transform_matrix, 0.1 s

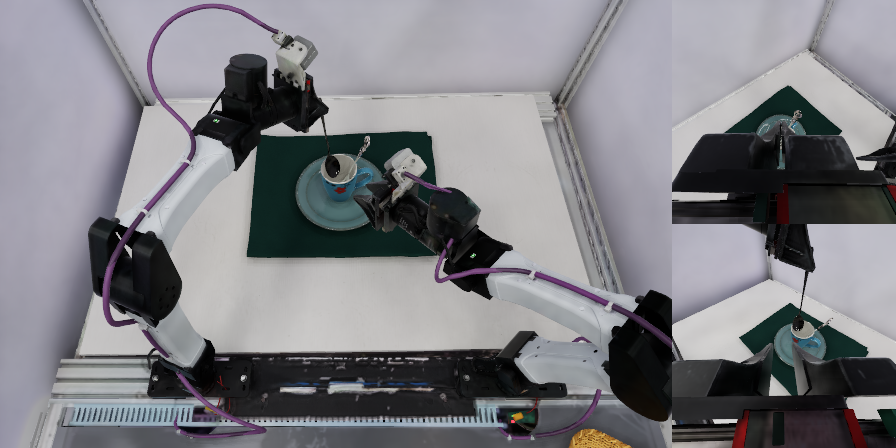R 287 -23 255, 70 71 -8, 71 -70 1, 31. L 451 57 303, 66 -68 -33, -68 -72 13, 3. Camera -168 6 957, 48 3 -87, 0 -100 -3
right matrix: 0.054 0.709 0.703 0.287 0.063 -0.705 0.707 -0.023 0.997 0.006 -0.082 0.255; gripper: 0.031
left matrix: 0.323 -0.680 0.658 0.451 -0.136 -0.722 -0.678 0.057 0.936 0.130 -0.326 0.303; gripper: 0.003

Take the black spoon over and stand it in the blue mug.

right matrix: 0.054 0.711 0.701 0.286 0.056 -0.703 0.709 -0.025 0.997 0.001 -0.077 0.253; gripper: 0.032
left matrix: 0.315 -0.743 0.591 0.474 -0.071 -0.639 -0.766 0.049 0.946 0.200 -0.254 0.323; gripper: 0.000
